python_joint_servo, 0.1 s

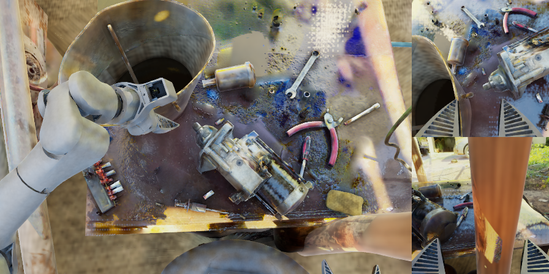R joints -142 4 7 -161 6 1 7, 288 -251 143, 94 2 -35, 1 -100 -3, 119. L joints -57 65 84 -106 -29 66 -70, 588 236 325, 35 -28 -90, -88 -44 -20, 59. Camera 257 89 1132, 32 6 -94, 11 -99 -2
right.servo_j([-2.483, 0.076, 0.122, -2.802, 0.112, 0.018, 0.129])
right.gripper.move(0.119)
left.servo_j([-1.001, 1.131, 1.470, -1.849, -0.513, 1.155, -1.225])
left.gripper.move(0.059)

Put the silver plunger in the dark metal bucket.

left.servo_j([-1.018, 1.164, 1.523, -1.938, -0.573, 1.149, -1.194])
left.gripper.move(0.061)
